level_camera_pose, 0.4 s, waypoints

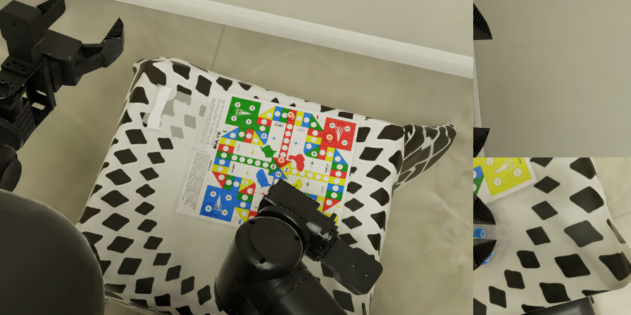R 76 947 197, 0 100 0, -58 0 -82, 17. L -219 784 554, 37 27 89, 92 0 -39, 94. Camera 967, 0 93 36, 100 0 0
R519737299500600500442500418017 L445696389537527589592500461094

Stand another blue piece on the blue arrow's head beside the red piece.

R519738299500600500442501418010
